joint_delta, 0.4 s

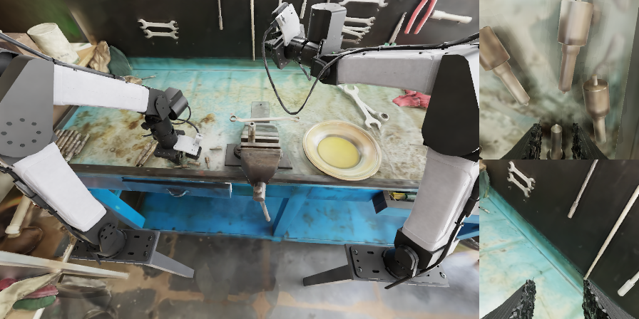R joints 27 116 90 17 -14 -22, 535 -35 272, 75 64 -16, 65 -68 33, 35. L joints -19 103 59 -46 0 75, 278 252 15, 0 0 -100, -100 9 0, 24. Camera -87 2 563, 56 6 -83, 7 -100 -3

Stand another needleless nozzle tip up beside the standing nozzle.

R500500500500500500501 L500510508496502490499
